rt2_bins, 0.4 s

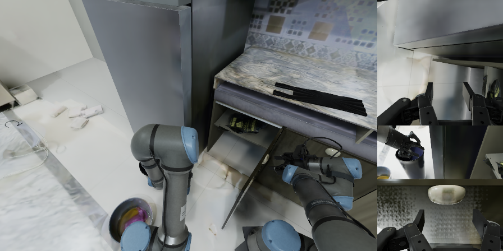R 329 -369 651, 49 59 -65, 77 -64 -1, 72. L 507 41 476, 70 -18 -69, 62 -31 72, 46. Camera -128 63 1410, 70 1 -72, -1 -100 -2

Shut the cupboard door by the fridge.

0 128 128 128 128 128 128 46 114 213 113 138 162 115 120
